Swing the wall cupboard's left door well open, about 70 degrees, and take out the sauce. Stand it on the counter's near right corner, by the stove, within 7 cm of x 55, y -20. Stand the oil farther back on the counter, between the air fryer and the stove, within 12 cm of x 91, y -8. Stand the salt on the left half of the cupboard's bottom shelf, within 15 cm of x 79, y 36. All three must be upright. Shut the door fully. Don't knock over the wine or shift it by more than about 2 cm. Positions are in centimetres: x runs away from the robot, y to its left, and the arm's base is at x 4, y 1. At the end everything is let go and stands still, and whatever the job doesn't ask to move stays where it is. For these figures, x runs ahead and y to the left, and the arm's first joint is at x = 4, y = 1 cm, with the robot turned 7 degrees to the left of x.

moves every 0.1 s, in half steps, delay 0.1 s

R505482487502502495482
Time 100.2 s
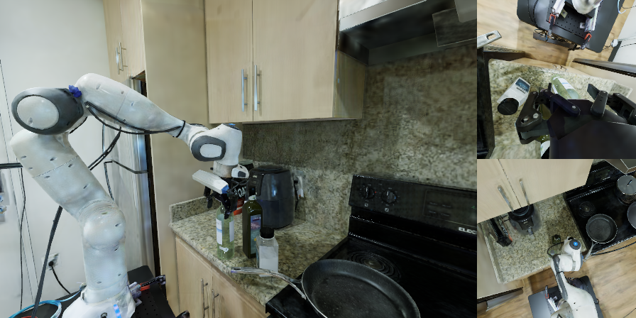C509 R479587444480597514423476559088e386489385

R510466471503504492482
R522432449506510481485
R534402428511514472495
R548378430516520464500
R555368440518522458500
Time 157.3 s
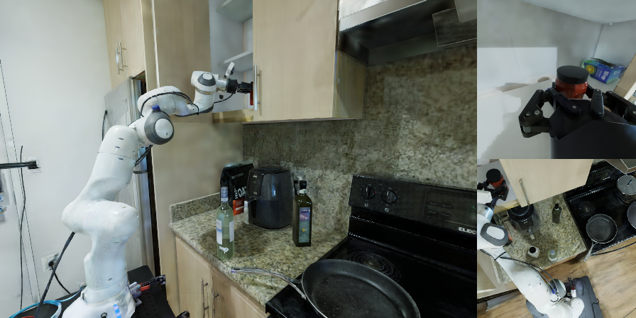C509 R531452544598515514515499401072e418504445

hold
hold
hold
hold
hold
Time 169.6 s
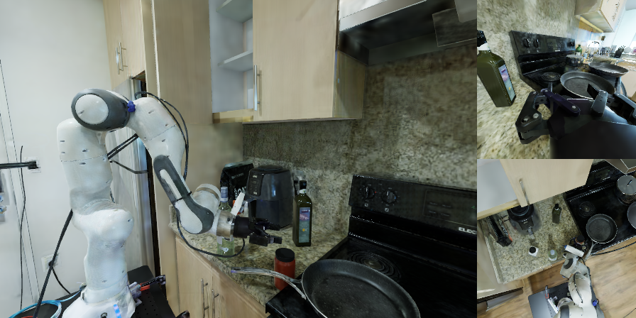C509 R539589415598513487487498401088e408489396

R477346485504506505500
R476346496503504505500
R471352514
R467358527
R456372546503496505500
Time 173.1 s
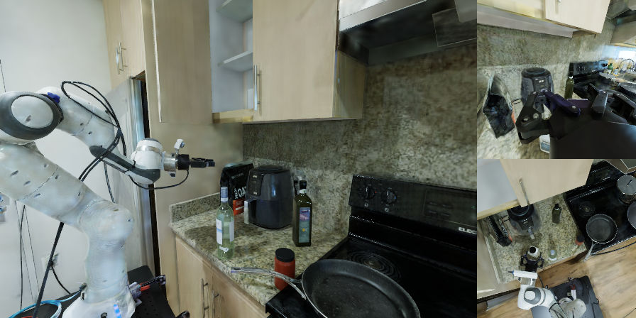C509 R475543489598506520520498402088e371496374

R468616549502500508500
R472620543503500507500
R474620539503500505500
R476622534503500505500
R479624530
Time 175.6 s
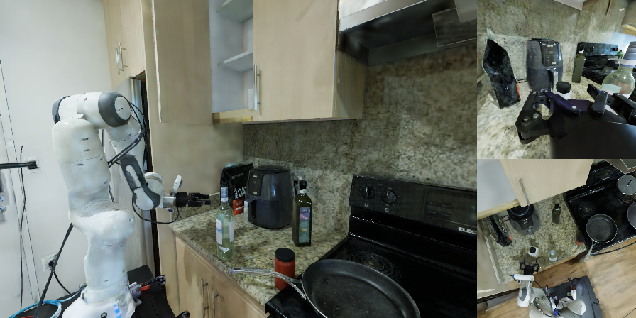C509 R468590499597509522522499402088e391488412

R494518505
R498512501
R501504497
R503498496
R502496495
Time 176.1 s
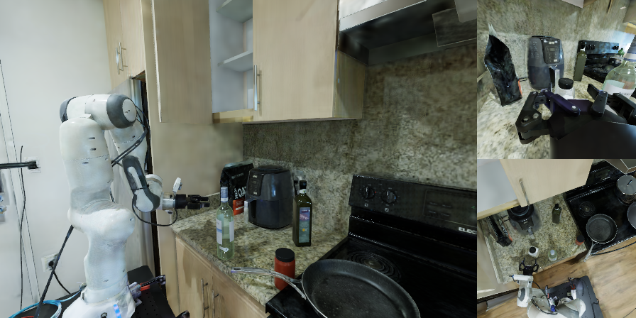C509 R467593501597510522522500402088e393489416

R502496495
R502496495
R500496496
R498496496
R498496496
R498496496
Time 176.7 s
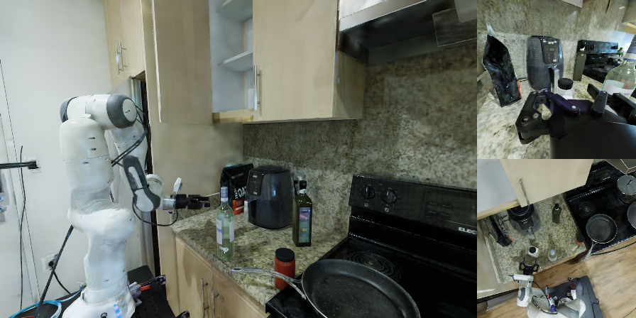C509 R467593500597510521521500402088e393489416

R499496498
R499496498
hold
hold
hold
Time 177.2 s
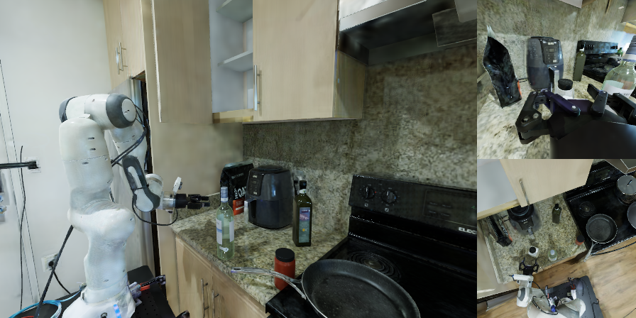C509 R467592500597510521521500402088e393489416

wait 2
R517516503
R535528508
R558542514
R576558523
R586564530
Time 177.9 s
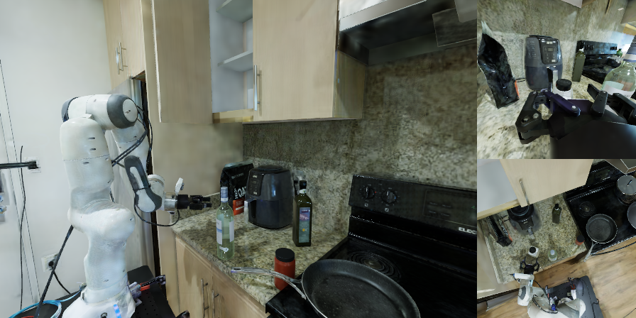C509 R470593499597509520521499402088e395489417

R588566535
R575554535
R558540532
R543528528505498502500
R535520525506496499500
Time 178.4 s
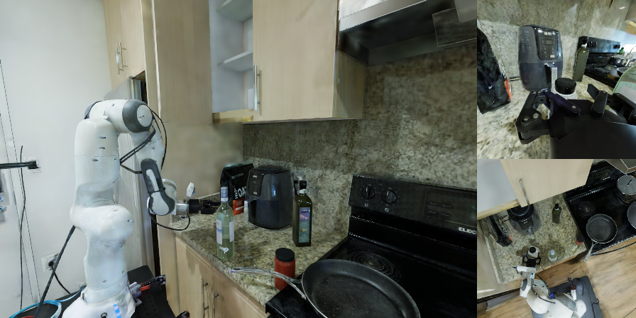C509 R482600501598510520520497402088e403491425

R527516523506496499500
R520516519506496499500
R515516517505498502460
R512516516505498502460
R512516516505498502460
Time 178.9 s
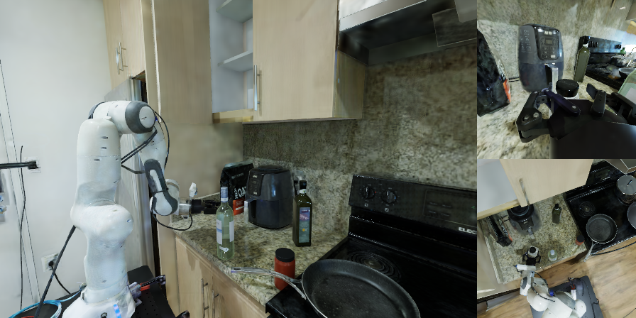C509 R485600503597510520520497402080e405492427

R511516514505498502460
R511516513504498500460
R510516506503498501460
R505516502501498502460
R501516502501500502460
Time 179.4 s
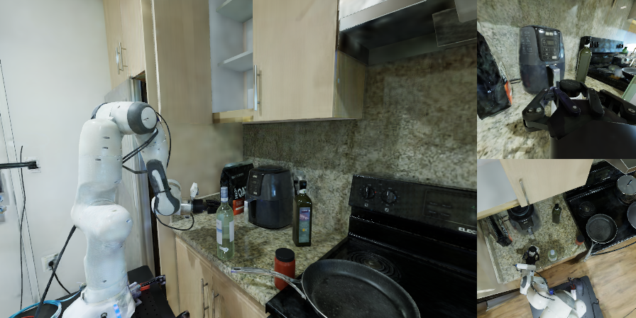C509 R486600504597509521521499402055e406493428

R496518502499500503460
R494518501
R494518501
R494518501
R494518501
R494496501
R494474501
R494456501
R493438499
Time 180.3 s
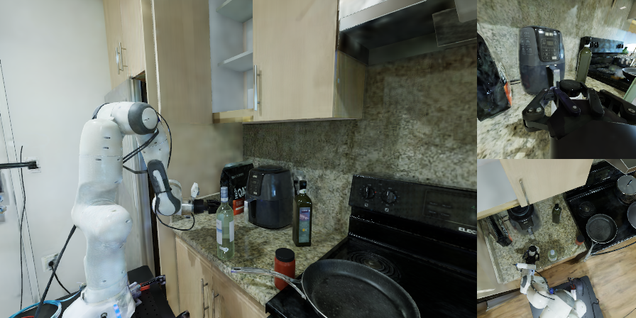C509 R487600504597509521521500402055e407493428

R491438500
R490438498
R491440495
R492444493
R492446493497502495490
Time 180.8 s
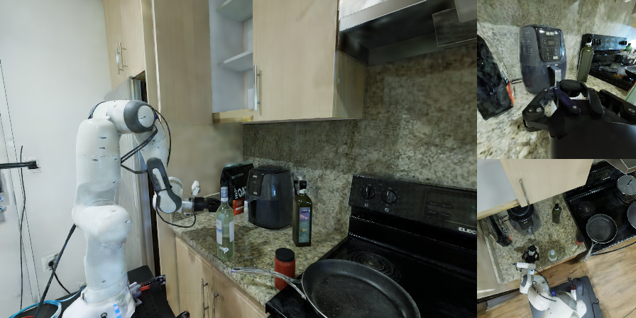C509 R487599505597512522522501402055e405492425

R493448495499500494490
R492452497502500495490
R492462497
R495476498
R496488500
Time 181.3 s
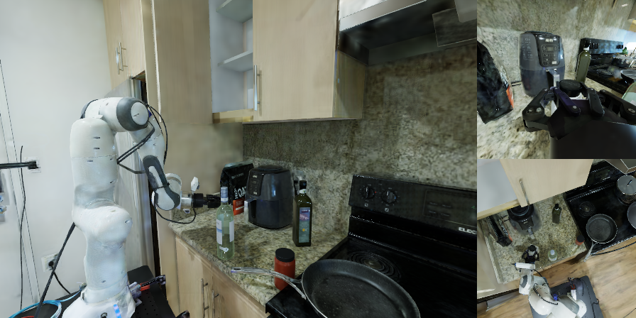C509 R486593504597511521521500402055e402490421

hold
R502506504
R504508503
R504506505
R504506505
R504506505
R504506505
R504506505
R504504505
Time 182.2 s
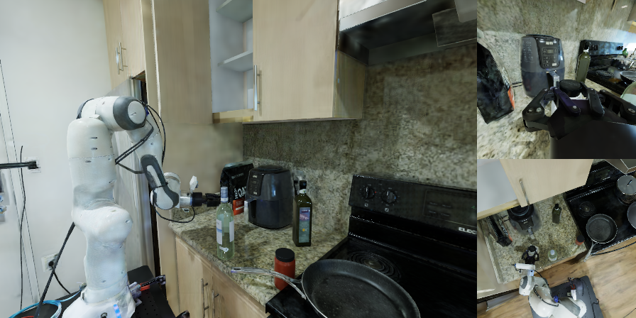C509 R486592504597510522522500402055e401490420

R504502505
R503500505
hold
hold
hold
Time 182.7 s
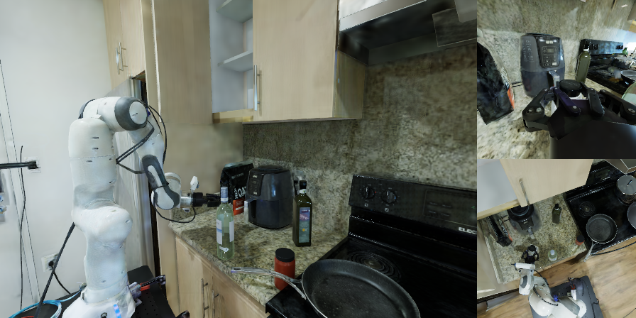C509 R486592505597510521521500402055e401490421

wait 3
R499476498
R499454498
R499410498
R498374496
R495344498497496499490
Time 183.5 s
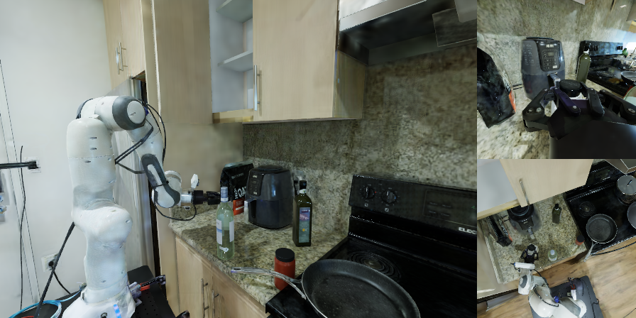C509 R487588506597510521521501402055e399489418

R493326499497494499490
R492322502496490500490
R491324504496488500490
R491328509496486500490
R493332512496486500490
